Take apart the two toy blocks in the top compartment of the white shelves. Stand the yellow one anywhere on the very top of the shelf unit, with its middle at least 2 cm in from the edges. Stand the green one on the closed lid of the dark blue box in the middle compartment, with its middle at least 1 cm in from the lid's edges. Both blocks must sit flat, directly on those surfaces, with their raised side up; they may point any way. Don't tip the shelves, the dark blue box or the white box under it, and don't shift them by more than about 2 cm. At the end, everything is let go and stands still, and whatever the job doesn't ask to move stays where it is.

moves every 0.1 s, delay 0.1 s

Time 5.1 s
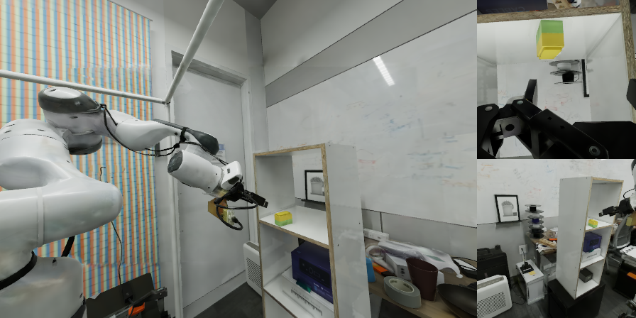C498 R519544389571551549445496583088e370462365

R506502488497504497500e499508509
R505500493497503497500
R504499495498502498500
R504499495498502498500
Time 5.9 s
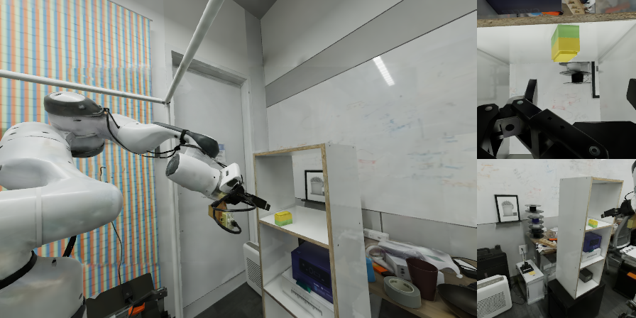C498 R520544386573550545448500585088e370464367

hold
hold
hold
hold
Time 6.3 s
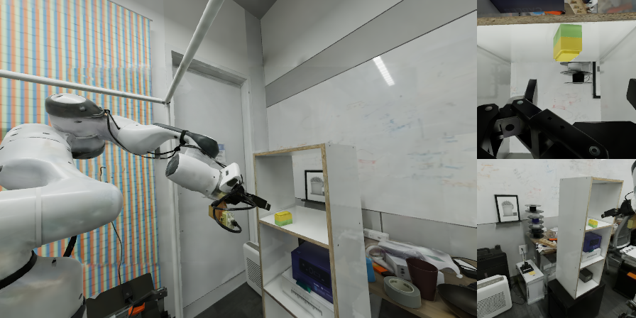C498 R520544386574550545448501585088e370465368

hold
R507504507501505500500
R514508513501511500500
R524516520500514501500
R532521524500515501500
R538523522500511501500e532531542
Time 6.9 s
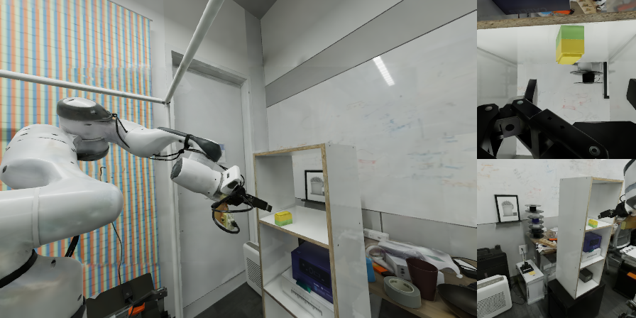C498 R524548391578550537457501590088e374468373

R541523518501507500500e532535542
R538520512500505500500
R533517509500503499500
R526513510501502499478e515532526
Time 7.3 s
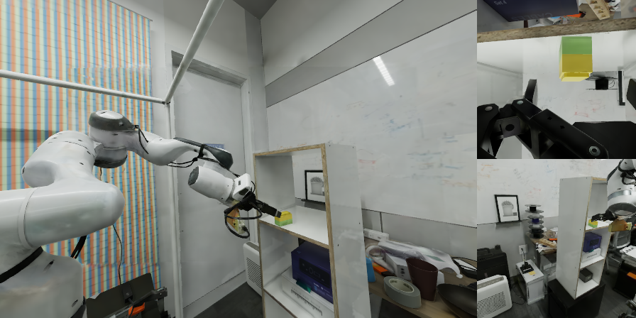C498 R536557395580551532462501593088e384476384

R522509511502501499478e509531522
R514505509502500499480
R508501507501500499489
R504499506
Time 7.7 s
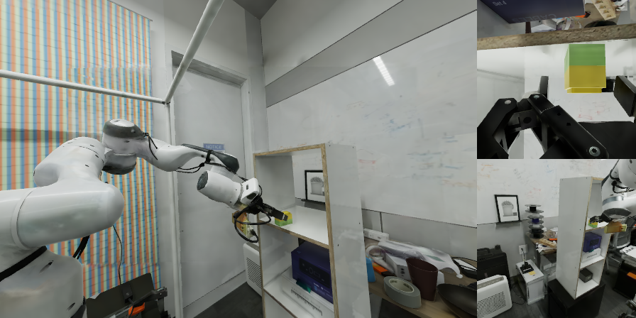C498 R540559396580551531463501593067e387480387

R501497505
R501497505
R501497504
R500497503
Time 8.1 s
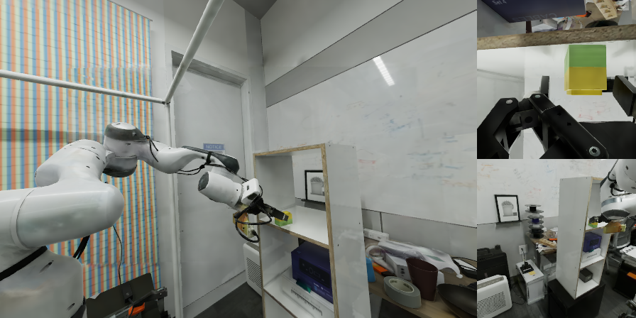C498 R541559397581550531463501593067e387483389

R500497502
R500498501
R499498500
R499497500
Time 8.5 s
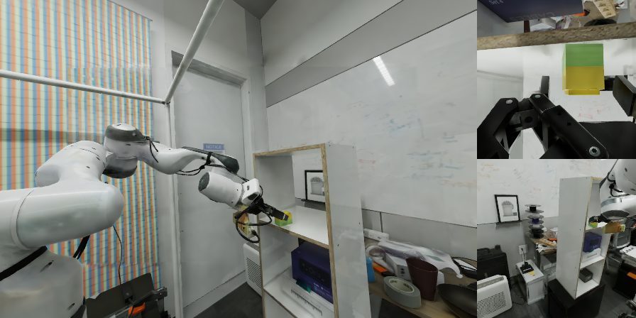C498 R541559397581550532463500593067e387483389

R499497500
R499498500
R498499500
R498500501
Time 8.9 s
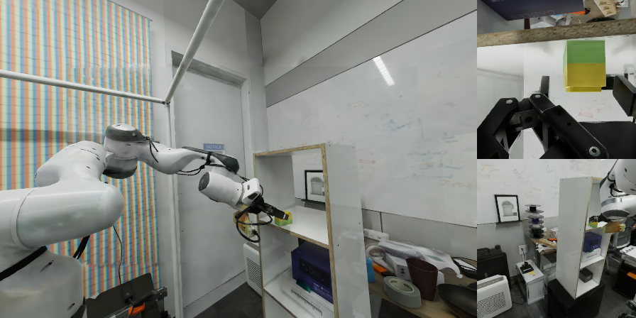C498 R541558397581549532463500593067e387484389

R498501500
R498501500
R498501499
R499501498
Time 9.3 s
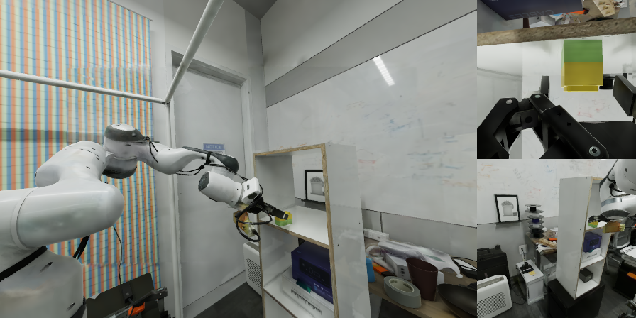C498 R541558398581550532463500593067e387484389

R499501498
R499501498
hold
hold
R499500500500500501460
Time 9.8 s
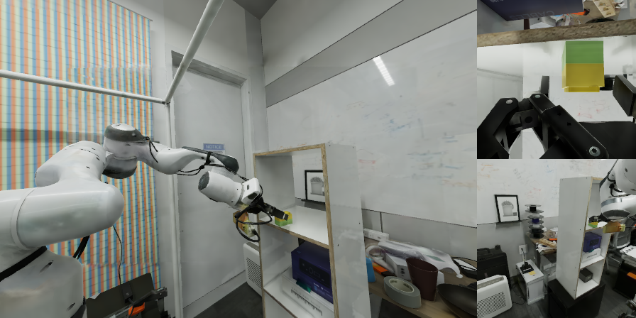C498 R541559397581550532463501593067e387484389

R499499500500500501460
R500499501500500500460
R500499501501500500460e497505502
R500500500501500500460e496507503
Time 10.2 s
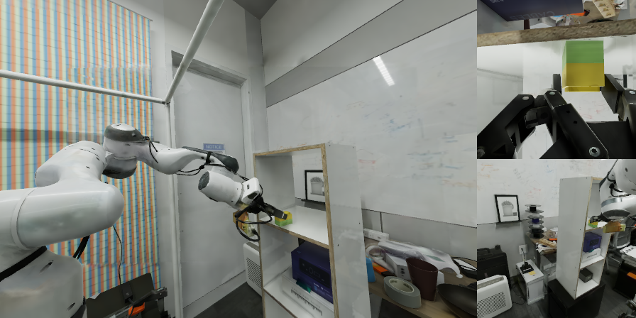C498 R541558397580550532463500593037e386483389

R500500500500500500464
R498497505500494500470
R495493510500489500471
R494494512501482500471e496499498
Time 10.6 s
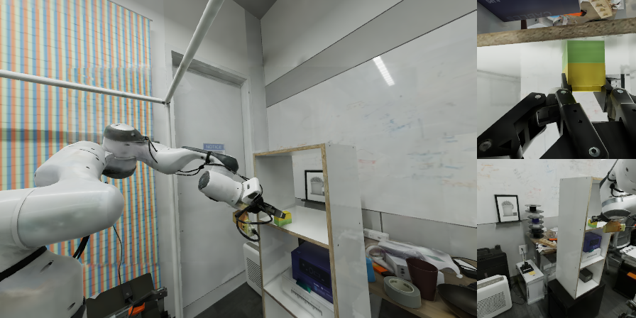C498 R540558399578551536459499591029e386483389

R493496512501478500490e502495498
R492499510500475500490
R493500509500474499490
R495500509500473499490
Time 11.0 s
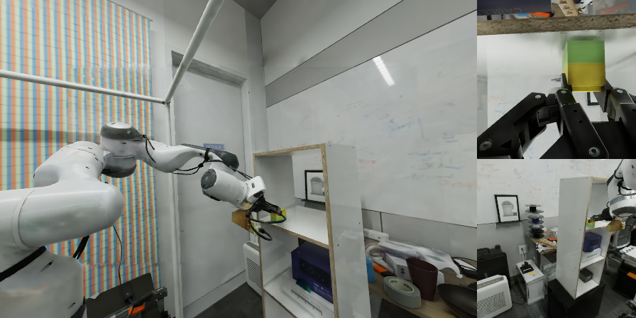C498 R536557404567551554438497579029e387482388

R497500510501473499490
R499498510502473499490
R499497511503473499490
R499497513503473498490
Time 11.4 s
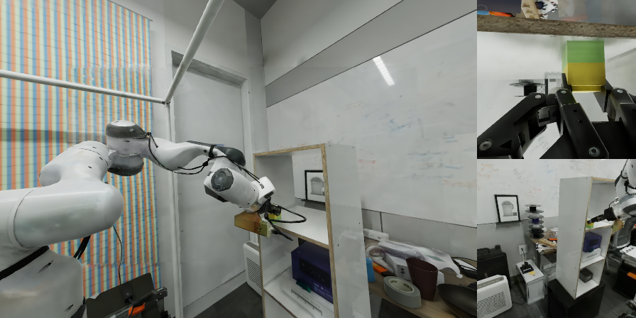C498 R534558406549552570420495559029e394481388

R499497515503472498490
R498498518503480498490
R498500520502488498490
R497501522502494497490
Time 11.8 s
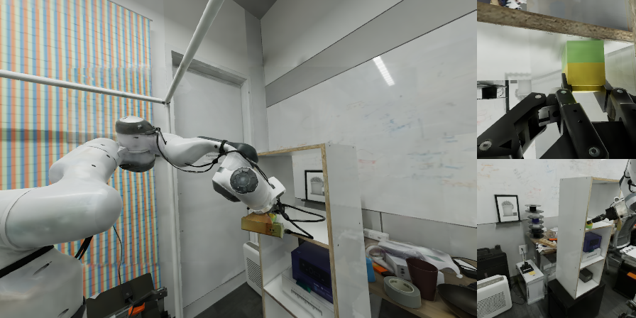C498 R531558408532551580409493542029e403478388

R494501524501496497490
R494501521501497498490
R496501518
R498500515503498502490
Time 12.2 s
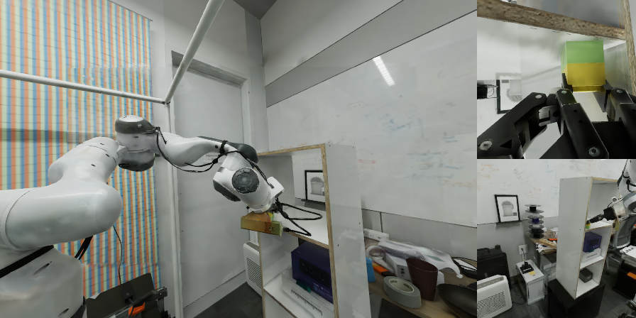C498 R530558412531551580408493540029e403478387

R498500515504498504490
R498500515504498504490
R498500515504498503490
R498500515504497503490
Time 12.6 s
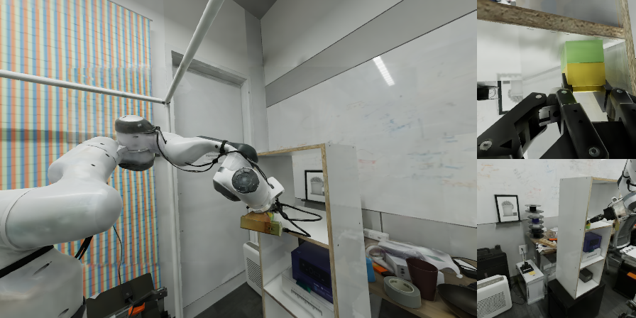C498 R530558411531551580409491541029e403477387

R498500515503497502490
R498500515503497502490
R498500515503497501490
R498500515502497501490
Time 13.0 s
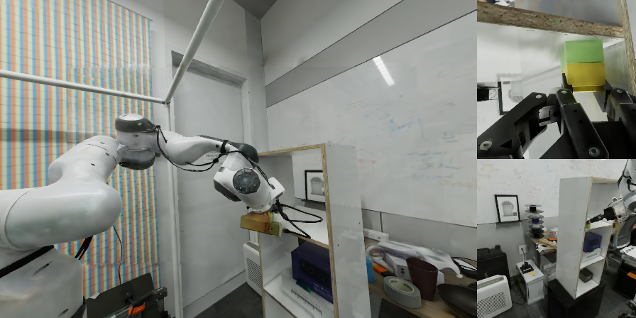C498 R530558412530551581409489540029e404476386

R498500515502497501490
R498500515502497500490
R498500515502497500490
R497500514502497500490
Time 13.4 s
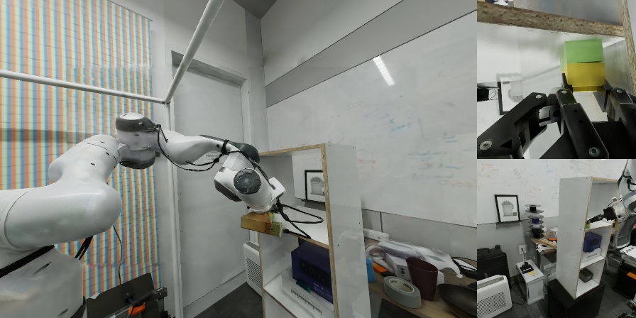C498 R530558412529550581409488540029e405476386

R497500514502497500490
R497500514501497500490
R497500514503497503490
R498500514504497505490
R498499513505497508490
R499499513506497509490
R499499512506497510490
R500499511506497510490
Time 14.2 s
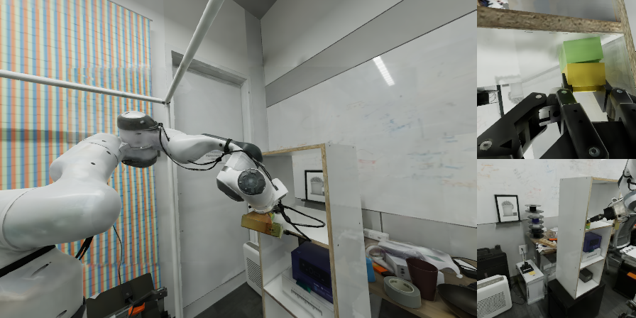C498 R530558412525549583411479539029e409474385

R501499510506497511490
R501499509506498512490
R503499507506498513490
R504499505506498513490
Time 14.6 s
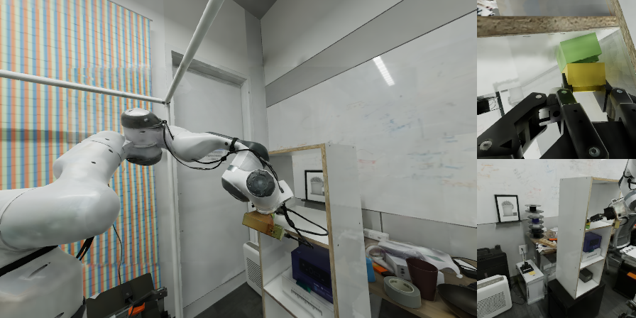C498 R531557412520548586413468538029e413473383

R505500502505498510490
R507500500504498507490
R506499500503499504490
R506497500
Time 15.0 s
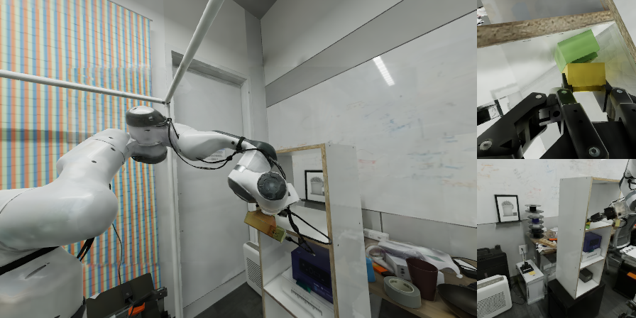C498 R532557412514545588416459535029e418472381

R506494500500500500490
R506491499500500498490
R506487499498500494490
R506483498497500490490
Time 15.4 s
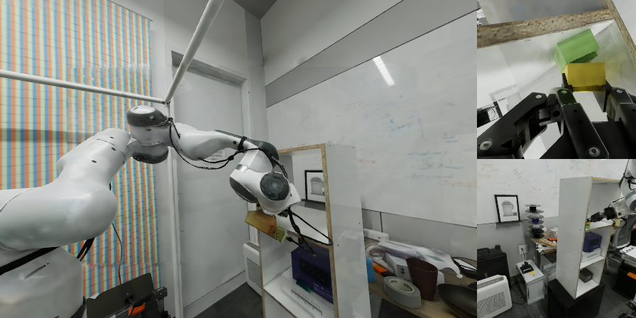C498 R532557412513546588416458534029e419472381

R505484498497501491490
R505488496497501492490
R504493495498501494490
R503496495499501495490
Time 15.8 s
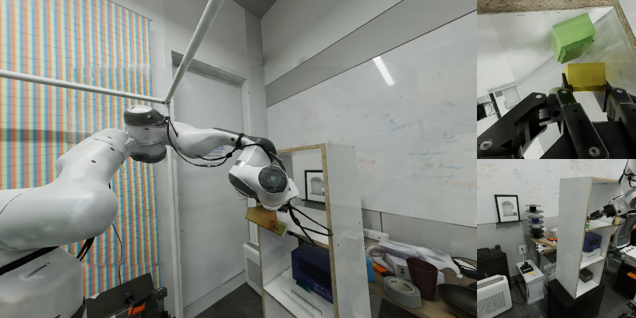C498 R532553412515546587414462535029e417472381

R503497495499501495490
R503497494499501495490
R503497495499502496490
R504498495500502497490
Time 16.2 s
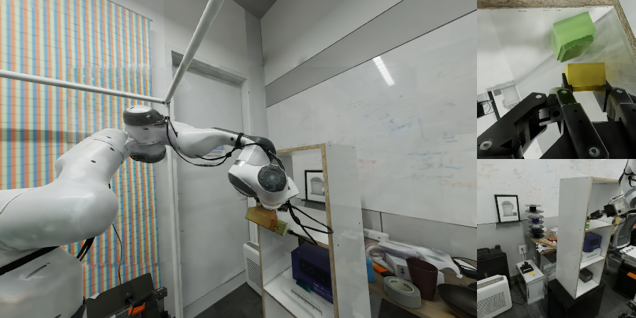C498 R532553412515547587413465534029e416471381

R504499496
R505499497
R505499498
R504498499
